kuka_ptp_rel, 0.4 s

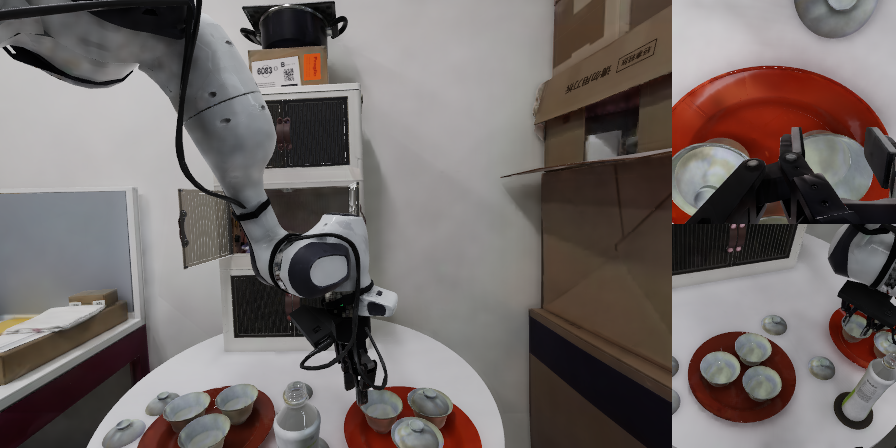R joints -7 29 -13 -125 13 156 13, 532 -207 101, 5 -4 -100, 68 73 0, 45. Camera 25 -382 459, 92 37 -6, 37 -93 -4

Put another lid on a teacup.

PTP_REL {A1 3.31, A2 -1.50, A3 0.08, A4 -5.03, A5 2.66, A6 1.28, A7 7.92}
GRIP(44.7)
